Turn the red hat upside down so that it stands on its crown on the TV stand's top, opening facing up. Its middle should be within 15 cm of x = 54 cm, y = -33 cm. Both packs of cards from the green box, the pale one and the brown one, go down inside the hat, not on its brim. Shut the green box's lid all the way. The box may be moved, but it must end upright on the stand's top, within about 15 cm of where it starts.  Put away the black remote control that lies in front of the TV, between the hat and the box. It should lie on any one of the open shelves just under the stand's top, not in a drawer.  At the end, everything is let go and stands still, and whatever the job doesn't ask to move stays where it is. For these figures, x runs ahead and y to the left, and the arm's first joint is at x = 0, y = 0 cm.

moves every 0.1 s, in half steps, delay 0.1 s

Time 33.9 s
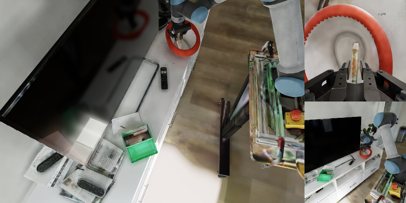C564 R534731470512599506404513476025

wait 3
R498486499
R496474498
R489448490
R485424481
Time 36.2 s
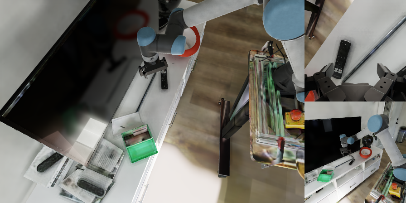C564 R495720392512599504406513470085

R410526285497494505500
R415526294497496505500
R416526293496496507500
R415526290496496507500
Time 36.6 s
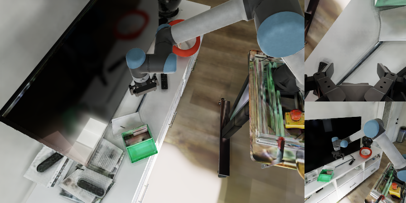C564 R484723367510599503406510467085

R413526285497496510500
R412526282496496512500
R419526294496496512500
R427524310496496512500
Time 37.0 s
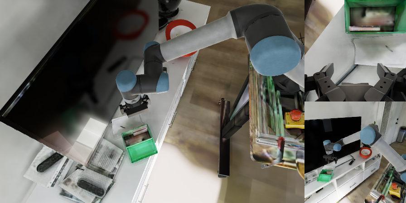C564 R473726343506600502406506466085

R443520349497498510500
R458516383498498508500
R476512423
R486508453
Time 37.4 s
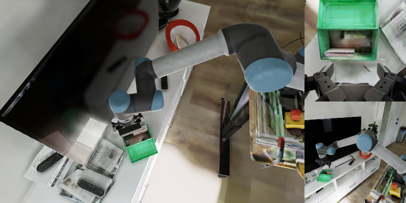C564 R465728324501600501406502465085

R495506473
R499504484
R501504489
R502504492
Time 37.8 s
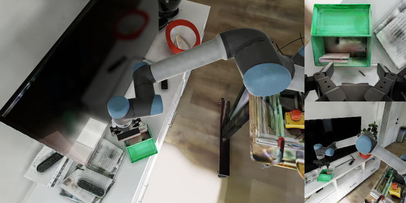C564 R464729320500600501406501465085

R501502494
R502502496
hold
hold
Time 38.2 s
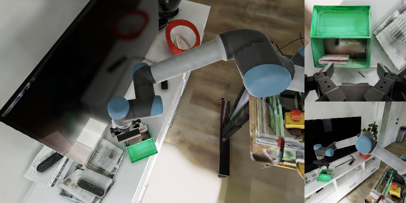C564 R464729319500600501406501465085

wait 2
R501512503
R501524503
R501540503
R503552504
R503552504
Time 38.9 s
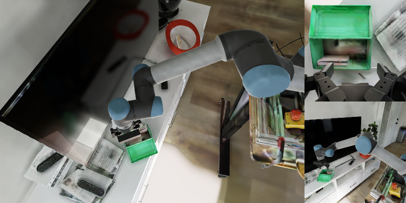C564 R464731319500600501406500465085

R503550504
R501544503
R501538503
R501528503
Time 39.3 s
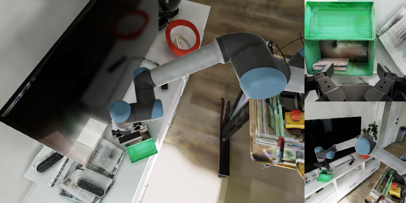C564 R464737319500600501406500465085

R501520503
R501512503
R501508503
R501504503
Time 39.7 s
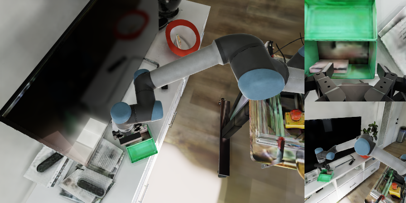C564 R464740319500600501406500465085

hold
R499500502500500500492
R499500502500500500492
R499500502500500500483
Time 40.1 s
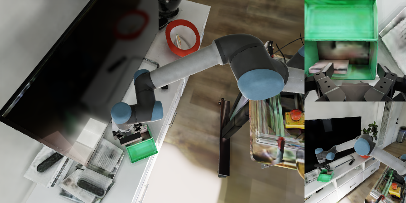C564 R464740319500600501407501465084

R500498500500500500483
R500498500500500500482
R500498500500500500483
R500498500500500500483
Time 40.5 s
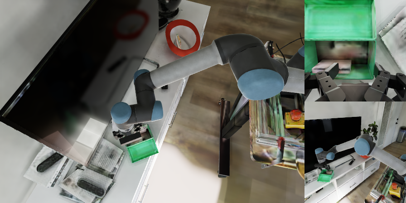C564 R464740319500600501407500465068

R500496500500500500483
R498486499500500500491
R498476499500500500492
R496458498
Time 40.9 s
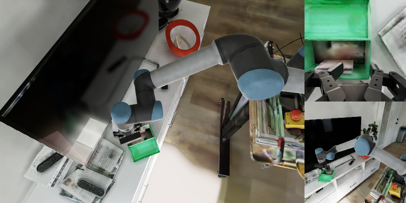C564 R464740319500600501407501465051

R495440497
R507446504500500500513
R522456509500500500512
R543474517499500502527
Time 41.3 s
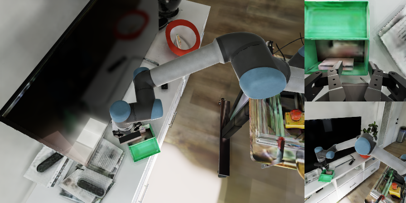C564 R465736319501600501407501465051

R558488522499500502526
R558496522499500502522
R555498520499500502522
R538496514499500502508
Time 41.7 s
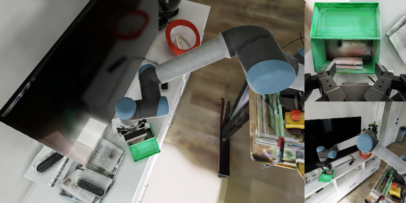C564 R471735322502600501407502465077

R522494509499500502507
R511492505
R504490502
R498490499
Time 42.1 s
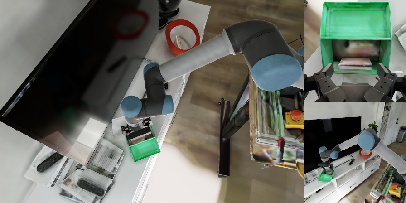C564 R475736323501600501407502465085

R496492498
R496496498
R496498498
hold
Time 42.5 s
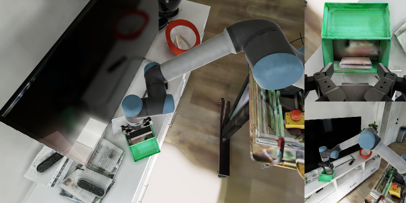C564 R475735323501600500407501465084

hold
hold
hold
R500504500
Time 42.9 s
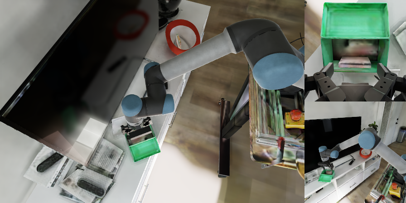C564 R475734323500600500407500465084

R503506499
R503506499
R503506499
R503504499
hold
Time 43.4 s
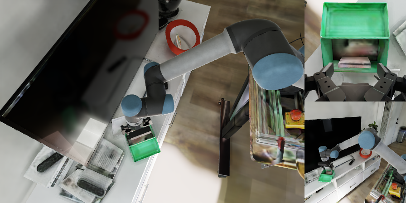C564 R474734323501600500406501465084

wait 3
R499512502
R498522504
R498530504
R498536504
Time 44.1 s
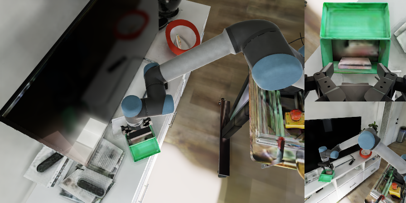C564 R475736323501600500407501465084

R498536504
R498538504
R498534504
R498530504
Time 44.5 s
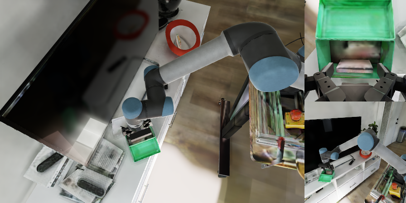C564 R475740323501600500407501464084

R498522504
R498516504
R498510504
R498504504
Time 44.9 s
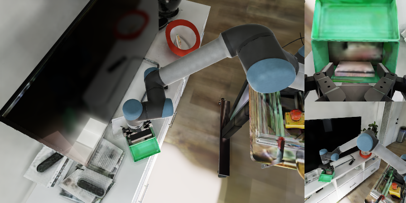C564 R475743323501600500407501464084

R498502504
R498500504
R498502504500502500460
R498502504500502500460
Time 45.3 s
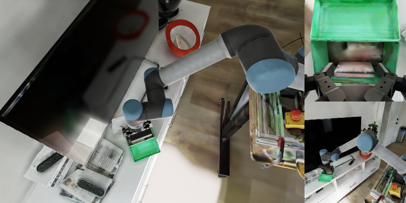C564 R475743323501600500407501464084

R499502502500502500460
hold
R500500500500500500460
R500500500500500500460
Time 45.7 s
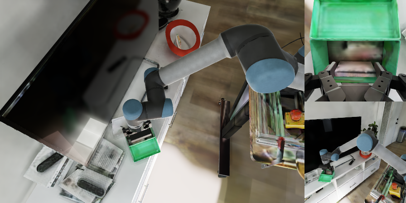C564 R474743324501600500406501465073

R500486500500500500460
R500474500
R501436498
R500400496
R500366496
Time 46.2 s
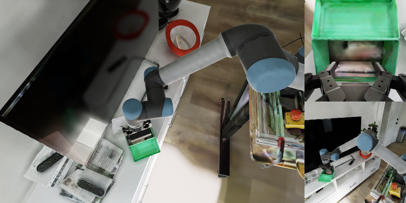C564 R475741324501600500406501465073

R503344495
R510346516499508502490
R520356537499514502490
R539376584499528502490
